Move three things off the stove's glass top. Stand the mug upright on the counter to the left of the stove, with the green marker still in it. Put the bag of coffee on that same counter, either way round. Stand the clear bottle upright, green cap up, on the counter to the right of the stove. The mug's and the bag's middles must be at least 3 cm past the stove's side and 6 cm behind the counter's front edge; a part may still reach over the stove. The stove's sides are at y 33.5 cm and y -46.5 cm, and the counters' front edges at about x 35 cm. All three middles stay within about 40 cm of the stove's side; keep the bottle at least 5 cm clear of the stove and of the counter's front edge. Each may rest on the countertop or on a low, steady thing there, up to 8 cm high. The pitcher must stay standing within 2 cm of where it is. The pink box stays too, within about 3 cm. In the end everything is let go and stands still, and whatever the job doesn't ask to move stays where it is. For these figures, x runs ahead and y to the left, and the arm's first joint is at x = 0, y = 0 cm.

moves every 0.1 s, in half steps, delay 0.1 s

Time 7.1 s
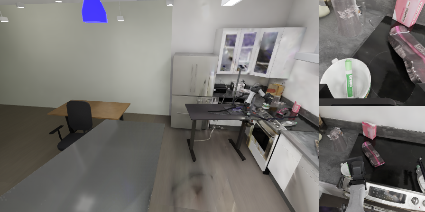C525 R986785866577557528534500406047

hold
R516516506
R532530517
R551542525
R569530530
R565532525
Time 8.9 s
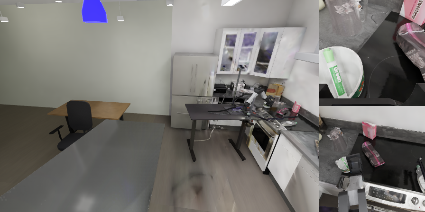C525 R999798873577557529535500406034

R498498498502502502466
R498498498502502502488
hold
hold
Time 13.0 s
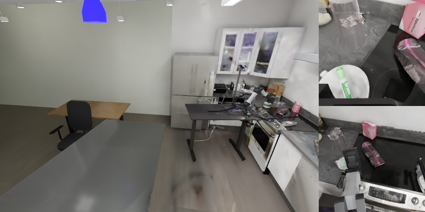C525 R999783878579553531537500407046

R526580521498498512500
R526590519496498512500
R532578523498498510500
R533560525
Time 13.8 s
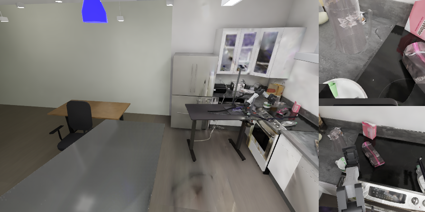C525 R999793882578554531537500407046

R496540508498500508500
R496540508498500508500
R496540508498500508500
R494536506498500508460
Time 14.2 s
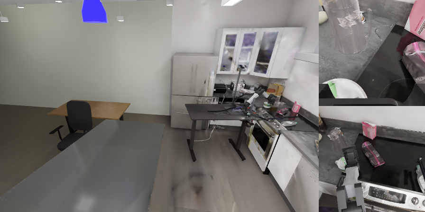C525 R999795882578555531537500407046

R494524504500500506460
R498506500500500502468
R502498496500500500489
R502500494500500500490
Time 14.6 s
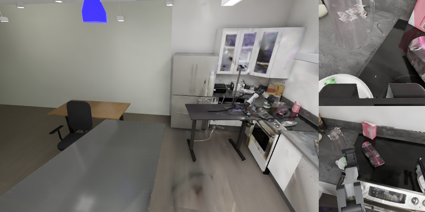C525 R999798883576557531538500407010

R502498496500500500490
R500486496
R500474498
R500454498
R500436500
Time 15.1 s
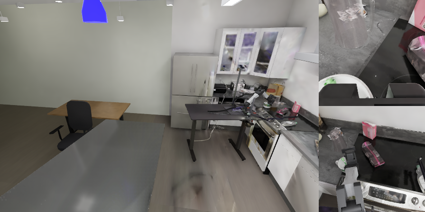C525 R999798883575558531538500407010

R502438500
R504440500502500494490
R508440502504500490490
R508438502504500490490
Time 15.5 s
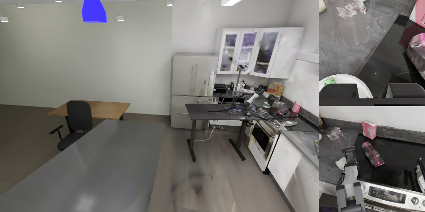C525 R999798883573561530538500407010

R508440502504500490490
R508440502504500490490
R508440504504500488490
R510442504504500488490
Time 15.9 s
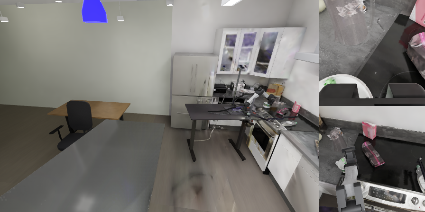C525 R999798883573562530537500407010

R514444504504500486490
R516450504504500486490
R516458506504498488491
R514470506504498490491
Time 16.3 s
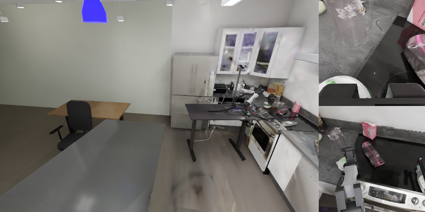C525 R999794882574561529537500407010

R514478508504498490491
R512484508504498492491
R512486506504498492491
R512486506504498492491
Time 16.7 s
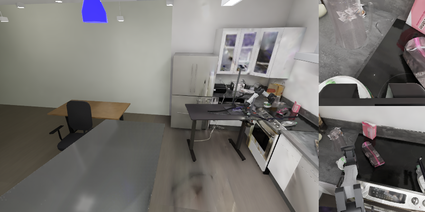C525 R999793882574560529537499407010

R510488506504498494491
R506492504
R502496502
hold
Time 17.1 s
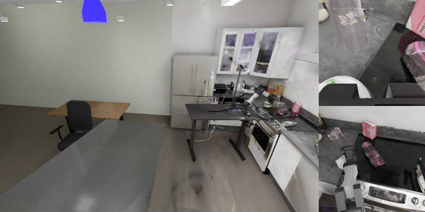C525 R999791883576558530537500407010

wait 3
R496502520500498500491
R491500542
R486502580500492502491
R479500614500490500491
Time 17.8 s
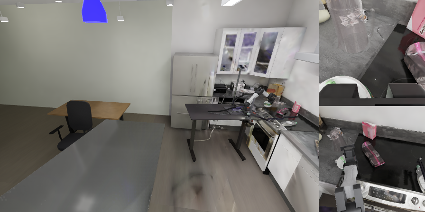C525 R999791885576557531539500408010

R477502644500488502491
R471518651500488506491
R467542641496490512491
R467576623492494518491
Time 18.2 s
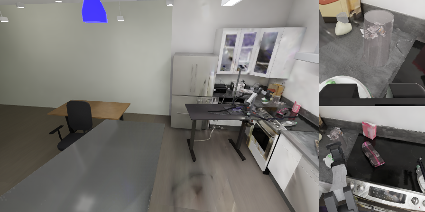C525 R999775911577546544550500413001

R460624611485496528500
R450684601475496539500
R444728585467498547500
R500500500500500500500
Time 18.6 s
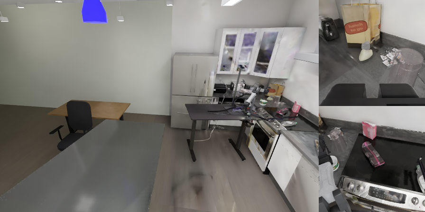C525 R999763935577533554557503418000

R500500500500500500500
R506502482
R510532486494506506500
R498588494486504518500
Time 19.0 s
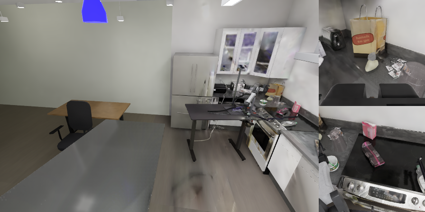C525 R999748937579519558558503419000

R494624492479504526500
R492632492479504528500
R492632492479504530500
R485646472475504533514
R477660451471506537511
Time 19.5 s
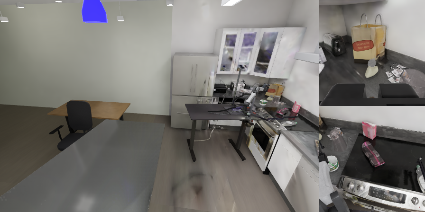C525 R999748937580519558558503419000

R464680419465506545528
R456668387463510547514
R453636371465510543521
R455600371469510535509
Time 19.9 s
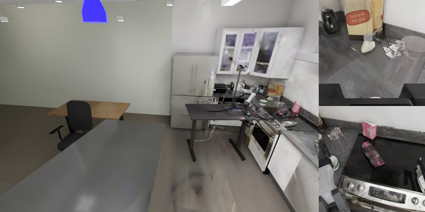C525 R999773928575541551555504417032

R456584389473506527512
R452590407473504525500
R450602425475500525500
R453606435475500525500
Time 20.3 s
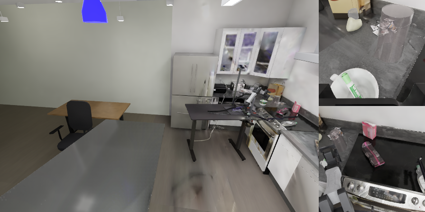C525 R999785912572555543550502413044

R465574451482500520500
R477546465486498512500
R479538472488498512500
R481538472488498512500
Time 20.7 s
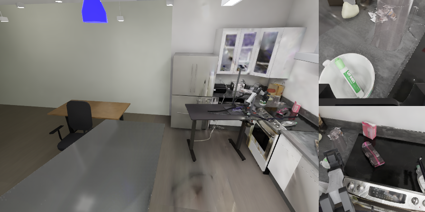C525 R999791908569560540550501413044

R481538472488498512500
R481538472488498512500
R481538472488500512500
R479536474488500512500
R480534478490502512500
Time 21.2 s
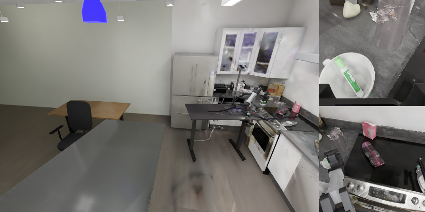C525 R999792908569560541551500414044

R482534482490502512500
R482532486492502510500
R484532488492502510500
R484532488492502510500
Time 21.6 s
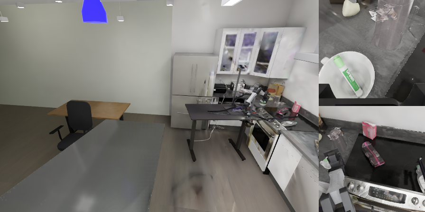C525 R999792907569560541551499414044

R484530490494502510500
R484530490494502510500
R494530494494502510500
R502526498494502510500
R512538502494502510500
R524548509494502508500
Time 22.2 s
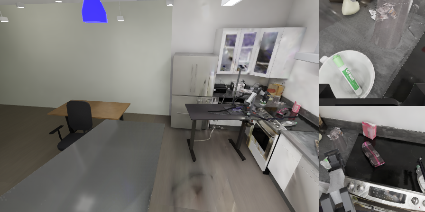C525 R999792906567562540552499414044

R532560513496502506500
R530578513496502508500
R526590513496502510500
R522602516496502512500
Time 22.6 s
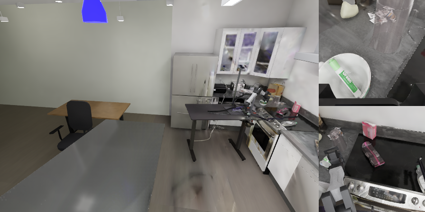C525 R999792908569560540551498414044

R518606520496502512500
R525574531
R549514543506500490500
R500500500500500500500
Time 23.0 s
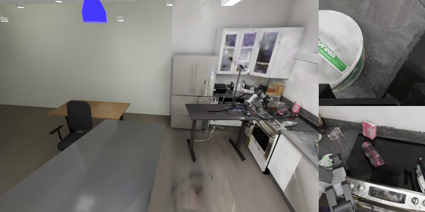C525 R999813905560573534551498414044

R500500500500500500500
hold
hold
R500478500504502498466
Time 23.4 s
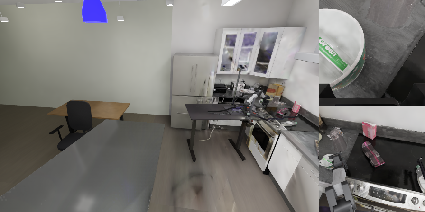C525 R999813905560573534552497415044

R500456502506502494466
R498426506510500492493
R498396522516498486514
R507366528520498480528
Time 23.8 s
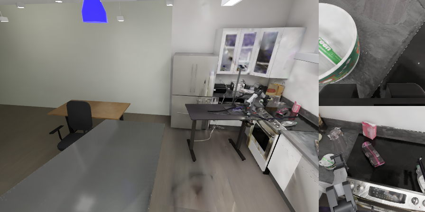C525 R999812900559575532551496414019

R525340537525498471511
R537352541525498471515
R543362551527496469505
R543374559527496471500
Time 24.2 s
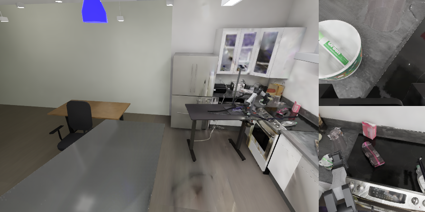C525 R998801900561572533551496414043

R550384569529496473500
R560376579531496469500
R558380577529496469500
R545402567527496475500
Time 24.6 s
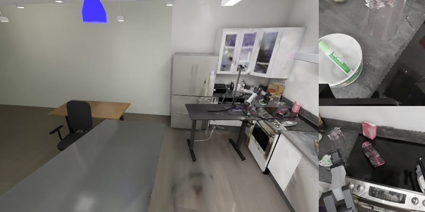C525 R999794902564568535551496414045

R531430559522496480500
R527436557520496482500
R527436555520496482500
R527436555520496482500
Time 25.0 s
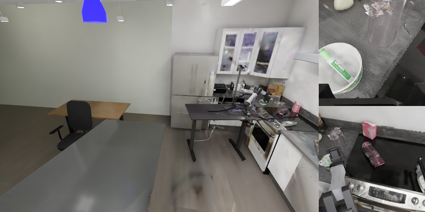C525 R999791903566566536550497414045

R523444551518496482500
R517458540514496486500
R513474526510496490500
R514482510506498492500
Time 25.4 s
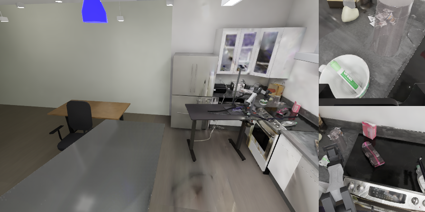C525 R999785910568560542552501415045

R514490500502500494500
R508498494
R504504492
R502506494
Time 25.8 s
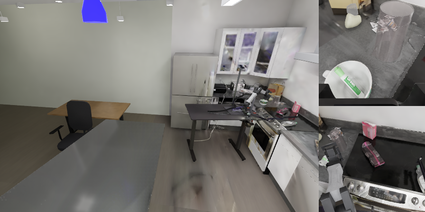C525 R999783911570557544552501415045

R500506496
R500506496
R500506496
R500506496
R500506498
R500506498
R500508498
R498508498
R498510496
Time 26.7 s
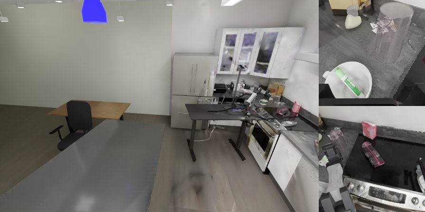C525 R999783911570557544552501415045

R498510496
R498508498
R498508498
R498504498
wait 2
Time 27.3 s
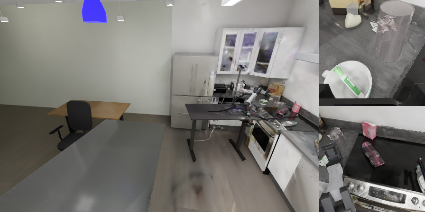C525 R999784911570557543553501415045

hold
R508516506
R516530512
R530550521
R535564525
R537556525
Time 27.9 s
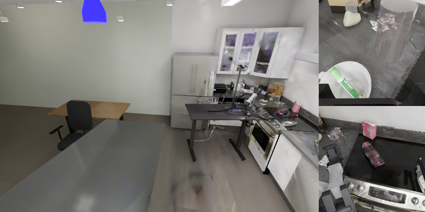C525 R999789912569558543553501415045

R535544525
R535526525
R531522525
R526524523
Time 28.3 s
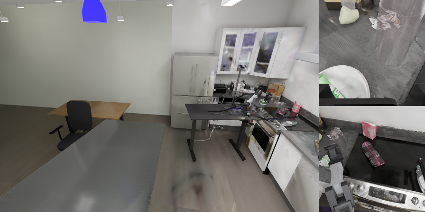C525 R999797916570556544553501415045

R520530520
R506526514496500506500
R494522508496500506500
R484518502496500508500
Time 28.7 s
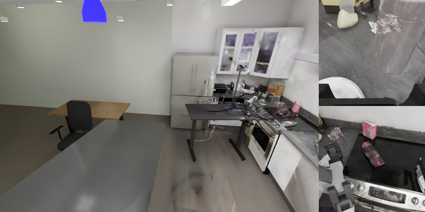C525 R999799918571555544553500415045

R488512504496500506500
R488510504
R488510504
R492508506498500502460
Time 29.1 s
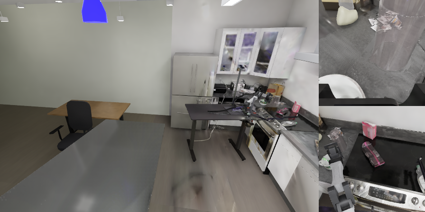C525 R999800918570557544553500415045

R494506504500500502460
R496504502500502502468
R500504492500502502489
R502506490500502502489
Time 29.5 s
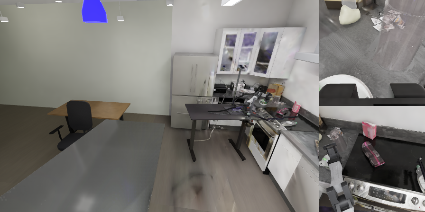C525 R999800920569557544554500416011

R502506490500502502489
R500494494
R498482496
R498466496
R500450498
R500452498
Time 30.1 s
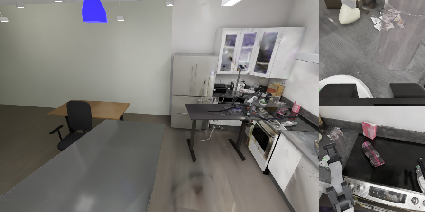C525 R999800919568559543553501415010

R506454502
R512454506504500492490
R512452508506500490490
R514452508506500490490
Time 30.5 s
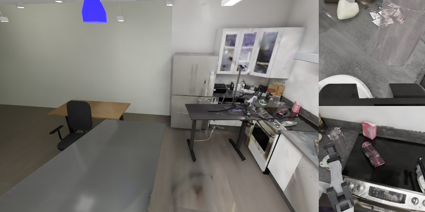C525 R999800918567562541552500415010

R516452508506498488490
R516454508506498488490
R514454510506498488490
R514456510506498490490
R514456510506500490490
R514458508506500490490
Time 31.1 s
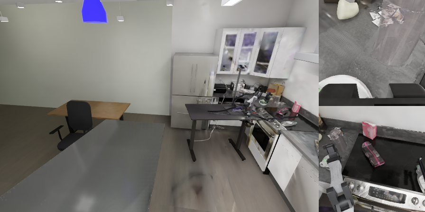C525 R999798918567561541553499415010

R510472506506500492490
R506478506506500494490
R506478506506500494490
R506480506506500494490
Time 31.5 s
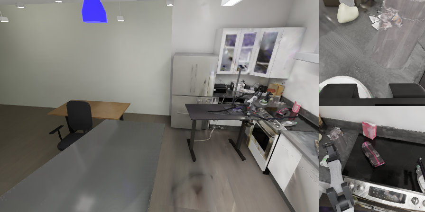C525 R999797919568561541552499415010

R506480506506500494490
R504482506504500496490
R502482504
R502480504
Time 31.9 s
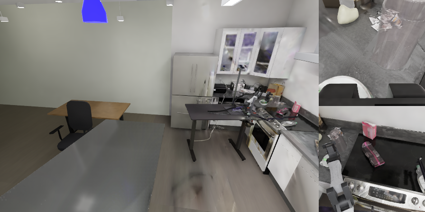C525 R999797919569560541552499415010

R502480504
R502480504
R502482504
R502482504
R502482502
R502482502
R502482502
R502486502
R502490502
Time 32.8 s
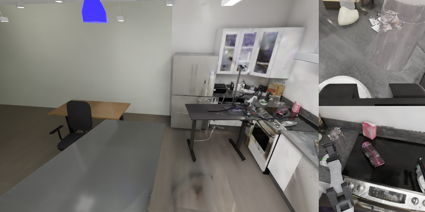C525 R999796919569559542552500415010

R500496500
hold
R498504500
R498506500
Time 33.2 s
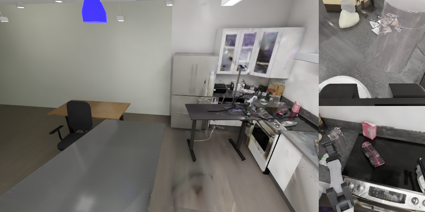C525 R999794919570558542552500415010

R498506498
R498506498
R484506520
R469504539500498502490
R453504559
R436506581498496502490
R428514594
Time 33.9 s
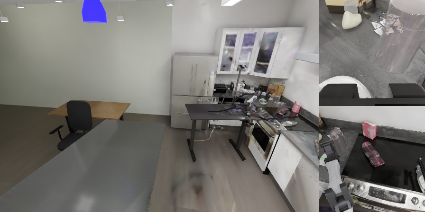C525 R999792923569558543553500415010

R428520596498496500490
R440540575
R457554549
R480566522496508500490
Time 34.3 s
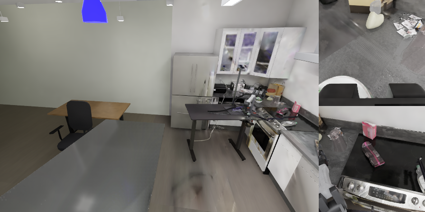C525 R999792941565558549559502419010

R494570504496510498490
R508560490496512496490
R510554486496510498490
R506548486496508498490
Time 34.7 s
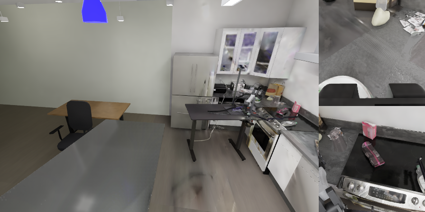C525 R999796944566558548558501419010

R506548488496508500490
R504550488494508500490
R502548488494506502490
R500548488494506502490
